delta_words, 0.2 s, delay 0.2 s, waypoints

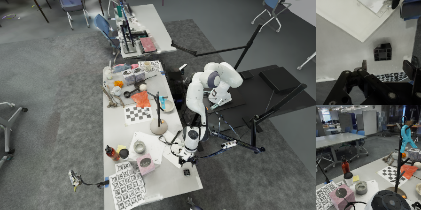R 225 1207 231, -2 92 -39, 100 1 -2, 74. Camera 1298, 0 83 55, 100 0 0

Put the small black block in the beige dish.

R right 5 up 3 near 2 tipaway 1 ccw 2 tipright 1 open 1
